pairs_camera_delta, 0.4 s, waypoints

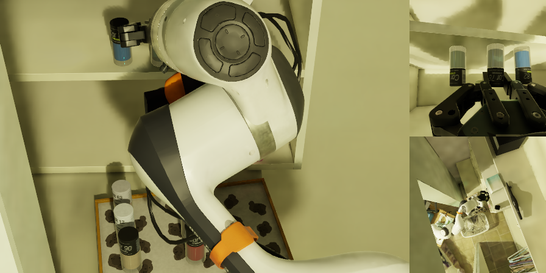R -62 -152 891, -26 -21 94, -96 16 -22, 27. Camera 1504, -1 -77 -63

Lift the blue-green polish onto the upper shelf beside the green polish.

position x=+4 y=-6 z=+0 rotation rx=+0.6 ry=+0.5 rz=-1.4 grip=-26
